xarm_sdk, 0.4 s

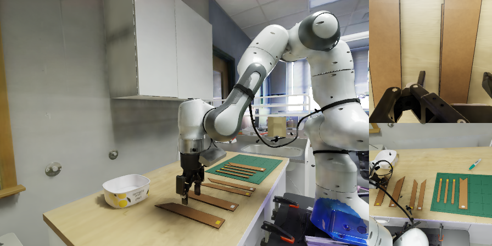R 404 300 51, 1 1 -100, -4 100 1, 75. Camera 49 797 362, 60 -80 -7, -80 -60 -4
arm.set_servo_cartesian([404.2, 299.6, 51.0, 179.3, 0.8, -177.9])
arm.set_gripper_position(756)

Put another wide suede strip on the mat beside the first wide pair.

arm.set_servo_cartesian([408.2, 309.6, 24.0, 179.9, 0.1, -178.9])
arm.set_gripper_position(753)
